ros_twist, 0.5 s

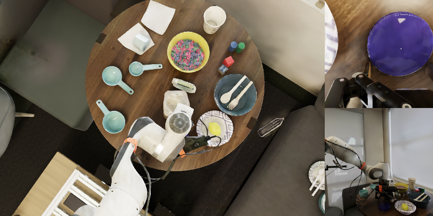R 472 -11 14, 0 1 -100, -83 55 0, 88. Camera 346 -30 1481, 12 8 -99, 55 -83 0

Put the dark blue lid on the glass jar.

twist: {linear: {x: 0.000, y: 0.001, z: 0.001}, angular: {x: 0.00, y: 0.00, z: 0.00}}
gripper: {position: 0.088}
